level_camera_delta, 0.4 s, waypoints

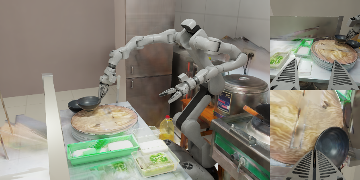R -259 694 1737, -36 91 -21, -78 -42 -46, 5. L 205 638 1581, -86 39 -34, -36 1 93, 119. Camera 880, 0 34 94, 100 0 0

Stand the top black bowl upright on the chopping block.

R573505406501481500495
